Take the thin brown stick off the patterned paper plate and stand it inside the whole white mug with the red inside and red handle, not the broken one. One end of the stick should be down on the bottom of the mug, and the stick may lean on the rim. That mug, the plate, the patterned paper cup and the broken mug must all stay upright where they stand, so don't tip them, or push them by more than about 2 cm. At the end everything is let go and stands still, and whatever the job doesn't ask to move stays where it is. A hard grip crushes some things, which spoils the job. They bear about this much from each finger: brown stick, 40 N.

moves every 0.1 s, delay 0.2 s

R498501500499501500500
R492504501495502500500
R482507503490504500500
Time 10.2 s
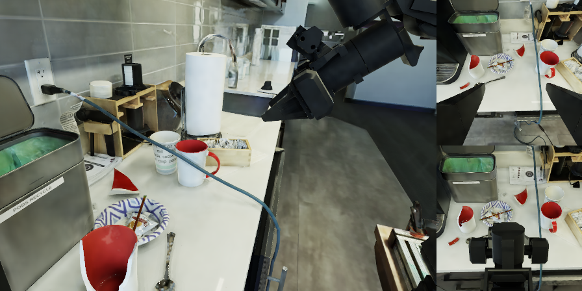C524 R522531356425563522528501596086

R473512506486507500500
R466517507482509500500
R461522508479511500500
R458527509475513500500
R456532511473514499500
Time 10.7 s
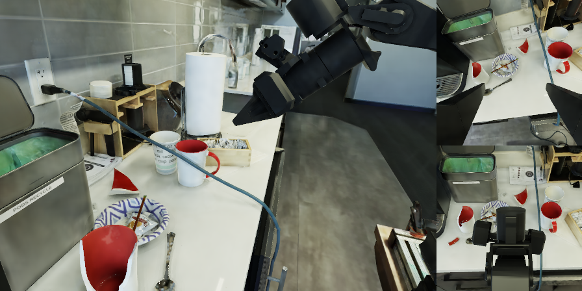C524 R510537359428567516539521590086

R455537512472515498500
R457541513472516497500
R459544511473517497500
R462545512473517496500
R466544511475515496500
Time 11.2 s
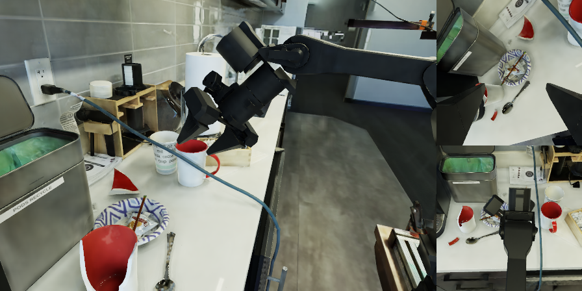C524 R489556364432573502560555558086

R471543510477514496500
R477539509480513496500
R483533507483511496500
R488524505488508497500
R492514503493504498500
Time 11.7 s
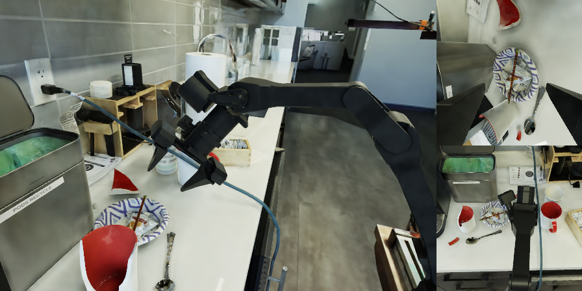C524 R474578369436576490575565516086

R497506501497502500500
hold
hold
hold
hold
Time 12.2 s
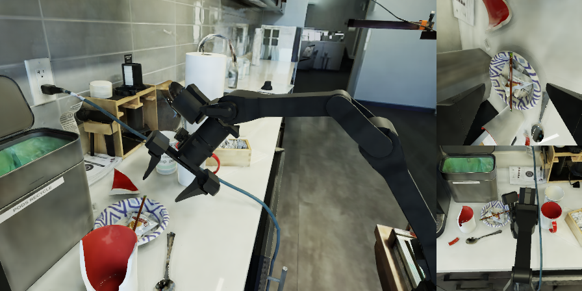C524 R472583370437576487576564505086

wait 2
R496502499500500500460
R492506498500499500460
R489508498500500500460
R490509499500500500469
R491509498500500500490
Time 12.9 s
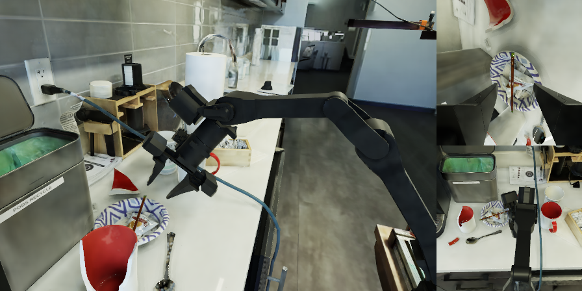C524 R470584370437576486576565506039

R493506499
R493506499
R494506500
R494506499
R494506499
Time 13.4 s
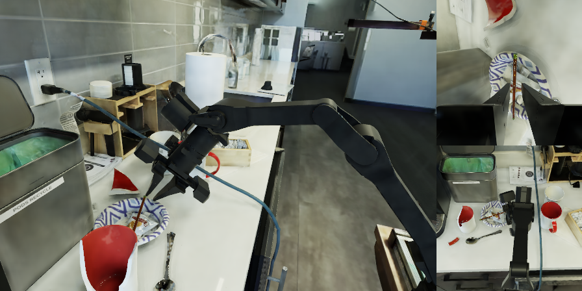C524 R466588369436576486576565506016

R494505500
R496503499
R497503500
R497505500
R496505500
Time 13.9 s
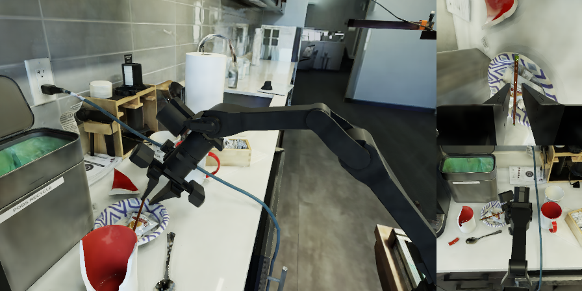C524 R464590368437576486576565506016

R497503499
R497503499
R497503500
R497504501
R497502500
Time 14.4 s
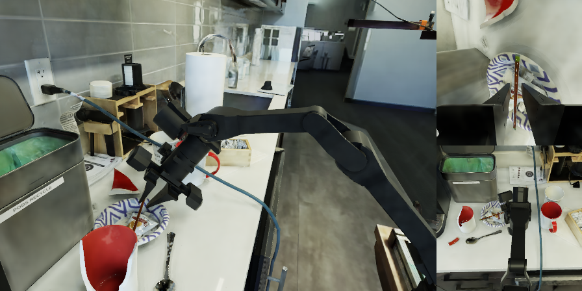C524 R462592368437576486576565506016

R498503500
R497503500
R497503500
R497504499
R498503500
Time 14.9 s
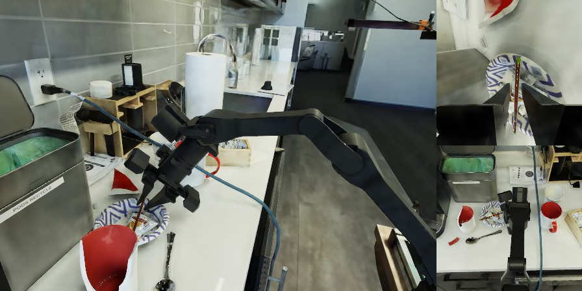C524 R461593368436576486576565506016

R498502500500500500496
R499502501
R499501500500500500490
hold
hold
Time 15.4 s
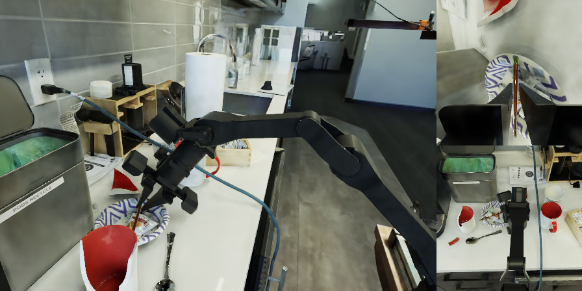C524 R460594367437576486576565506008

hold
hold
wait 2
R502493506503501500500
R505486511505503499500
R508475518509503501500
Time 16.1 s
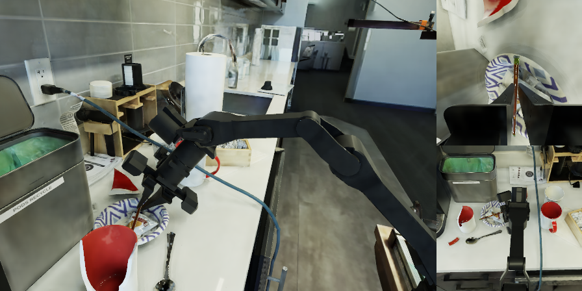C524 R460594367437576486576565506004

R511468525513502503500
R513466528516500504500
R515466530518500505500
R514468531519499505500
R514469531518499505500
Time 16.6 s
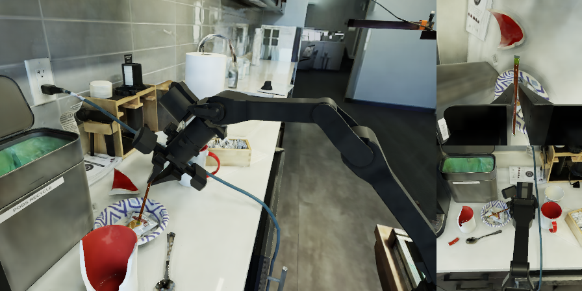C524 R465581378434575502574565516004

R514470529518499504500
R514471528518499504500
R514471528519500503500
R514472529519500503500
R514473529519501503500
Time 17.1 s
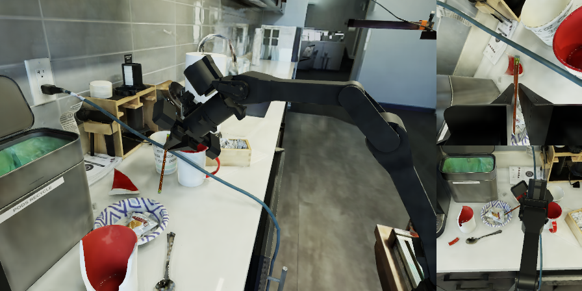C524 R472567393429566523569561538004

R513473528519501502500
R513474527518502501500
R513473528518502501500
R513473528519503501500
R513473528519504501500
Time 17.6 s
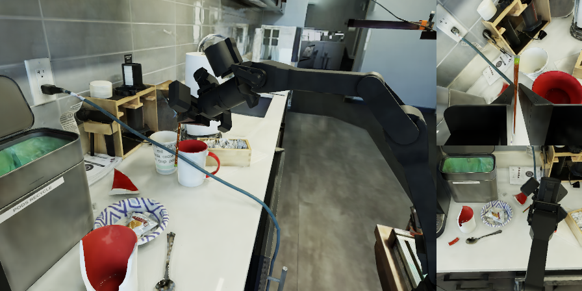C524 R478554407427553543568548555004

R514473529518505500500
R513473529518505500500
R511476524515505500500
R509480520512505500500
R504489510507502500500
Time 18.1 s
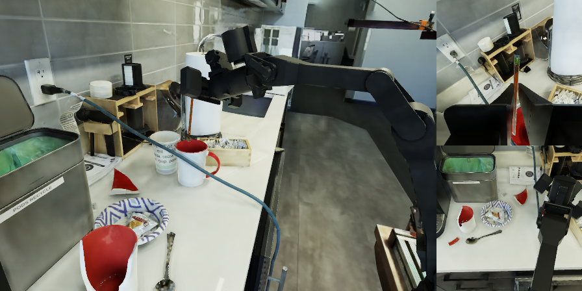C524 R484541422431537562572530563004

R501496503
hold
hold
hold
hold
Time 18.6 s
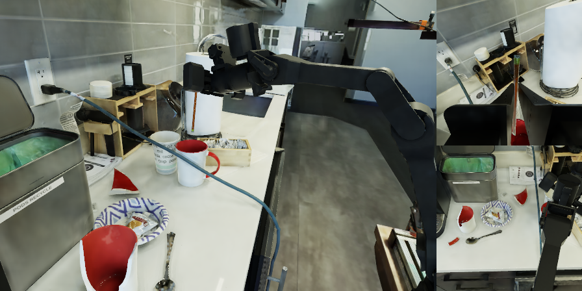C524 R486538426433531567574524563004

hold
hold
hold
hold
hold
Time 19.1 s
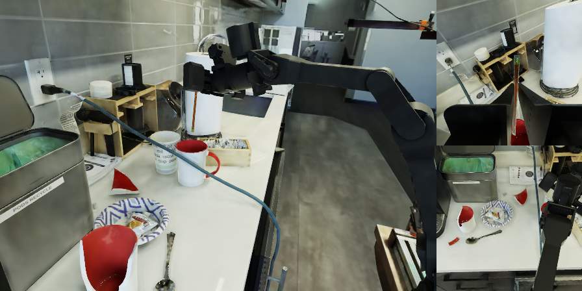C524 R486538426433531567574524563004

hold
hold
R499506499500500499500
R498511498501500498500
R498515498
R498512498501500498500
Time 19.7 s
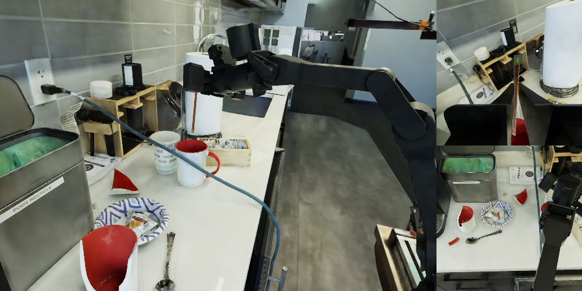C524 R486539425433532567574524563004

R498511498
R499512498502500498500
R499517498502500498500
R498515497502500498500
R498514497
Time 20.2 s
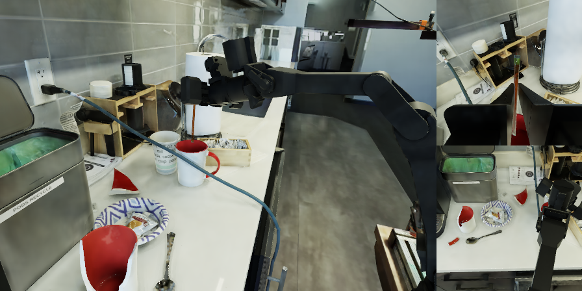C524 R485546424433532567574520564004

R499512498501500498500
R498513498501500498500
R498513498502500498500
R498515498502500498500
R499517499502500498500
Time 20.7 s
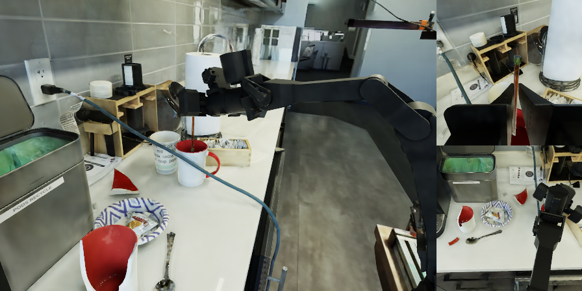C524 R484552423434532568574517565004

R498516498502500498500
R498513498
R498513498501500498500
R498512498
R499513498501500498500
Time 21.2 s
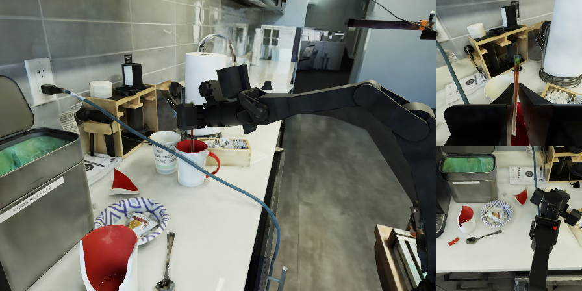C524 R484559422435532568575513565004

R499511499
R499510499501500498500
R498509498
R499508498
R499509499501500499500
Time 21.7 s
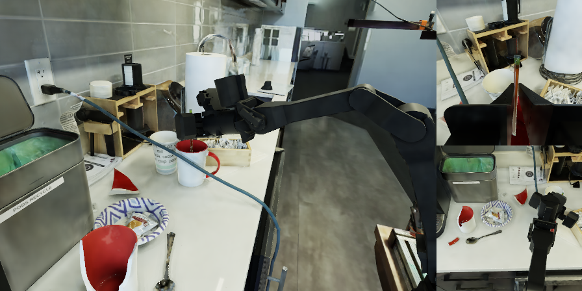C524 R483564421435533569575510566004

R499507500
R499506499
R500505500
R500505499500500499500
R500504500
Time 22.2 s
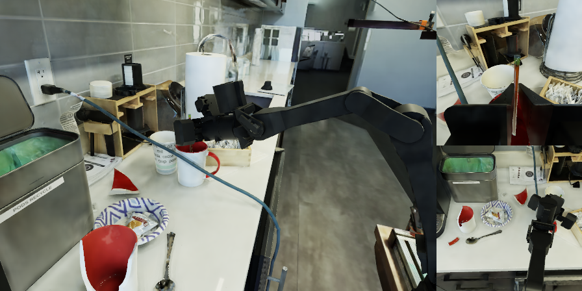C524 R483567420436533569575508566004

R499505500
R499505500501500499500
R500505500
R500506499
R500506500
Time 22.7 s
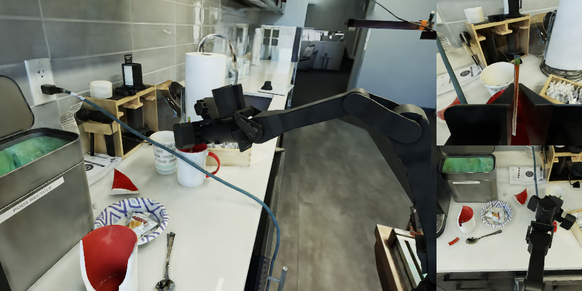C524 R483569420436533569575507566004

R499506499500500499500
R499505498
R499504499501500499500
R500504500
R500502499
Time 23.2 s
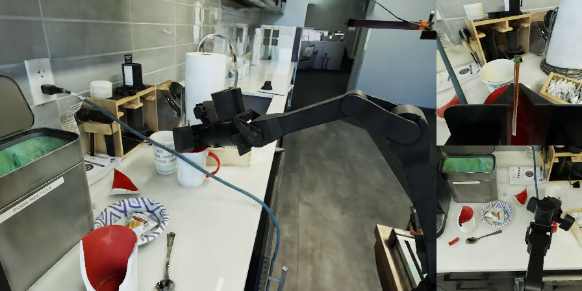C524 R482571420436533569575506566004

R500502500
hold
hold
hold
R500501499500500500522
R501499499500500500522
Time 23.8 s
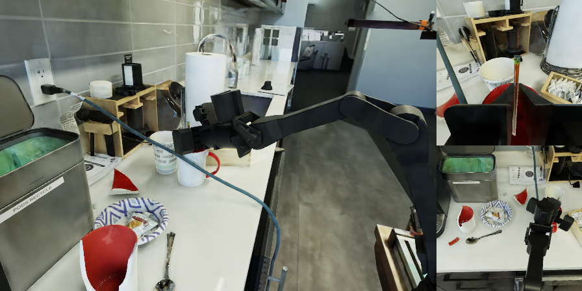C524 R482572420436533570575505566004

R504497495500500500514
R508494492
R509493490
R518484479
R529473470
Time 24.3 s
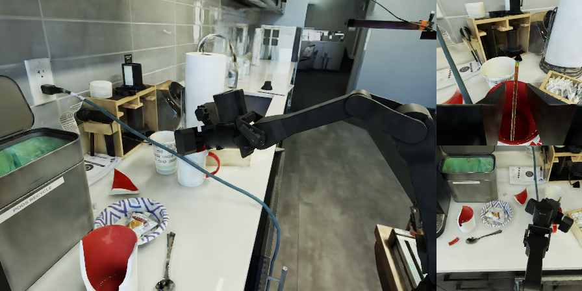C524 R484571417436533570575504566027

R528471472
R521474479
R511486490
R504496497
hold
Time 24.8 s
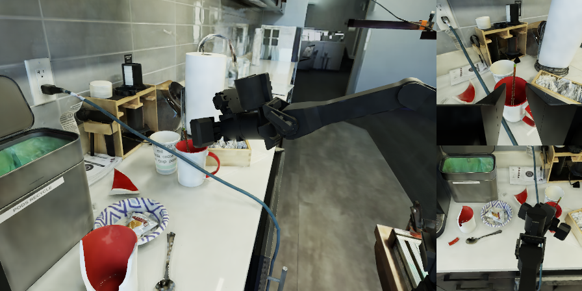C524 R494559406436533570575504566027

hold
hold
hold
hold
hold
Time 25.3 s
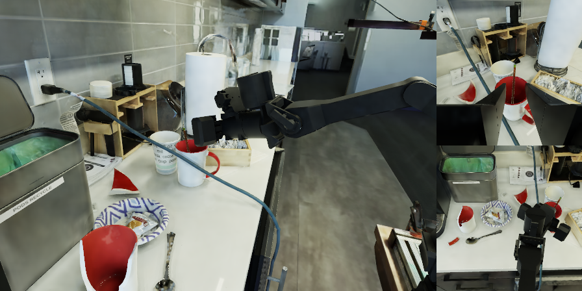C524 R495558406436533570575504566027

hold
hold
hold
hold
hold
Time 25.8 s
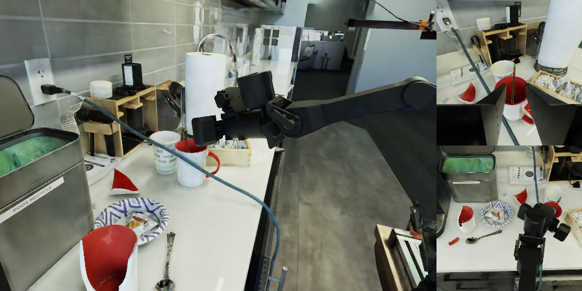C524 R495558406436533570575504566027

hold
hold
hold
hold
hold
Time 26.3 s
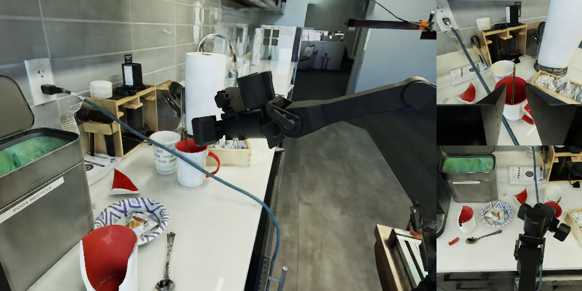C524 R495558406436533570575504566027

done
